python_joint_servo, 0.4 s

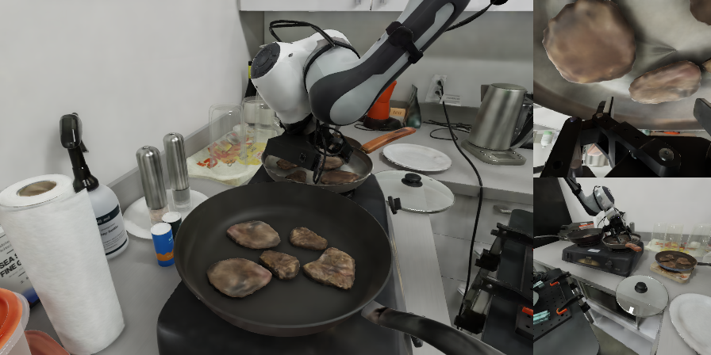R joints 9 31 6 -105 -45 108 136, 579 3 162, -10 -67 -74, 99 -10 -4, 87. Camera 257 649 481, 56 -68 -48, -77 -64 1
arm.servo_j([0.163, 0.543, 0.112, -1.836, -0.794, 1.882, 2.382])
arm.gripper.move(0.087)

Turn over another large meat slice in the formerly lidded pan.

arm.servo_j([0.172, 0.574, 0.100, -1.831, -0.836, 1.927, 2.425])
arm.gripper.move(0.088)
